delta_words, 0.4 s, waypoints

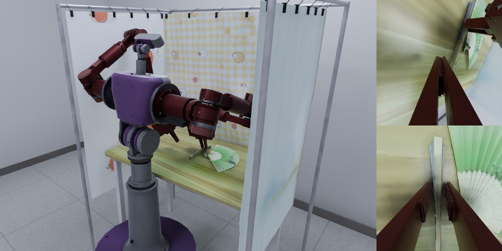R 98 709 1567, 21 97 13, 78 -8 -62, 19. L -69 660 1554, 56 80 -21, 76 -59 -27, 0. Camera 741, 0 34 94, 100 0 0

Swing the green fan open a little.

R up 5 tipaway 0 close 2 L left 1 tipaway 0
